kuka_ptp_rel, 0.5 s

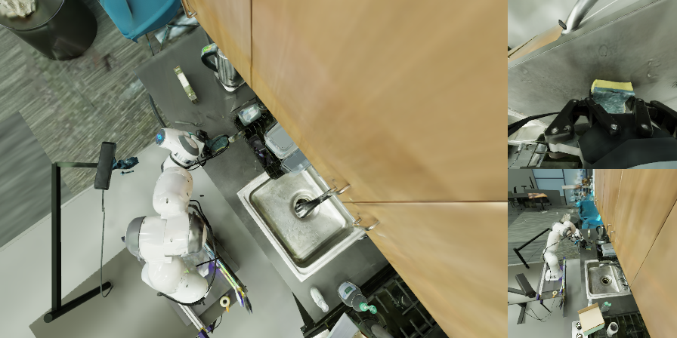R joints 23 25 23 -121 -58 136 119, 463 370 136, 40 -23 -89, 49 87 0, 62. Camera 414 11 1367, 10 10 -99, 73 -69 1

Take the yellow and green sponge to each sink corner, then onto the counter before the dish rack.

PTP_REL {A1 0.03, A2 0.04, A3 -0.06, A4 -0.01, A5 -0.13, A6 0.08, A7 0.12}
GRIP(21.5)
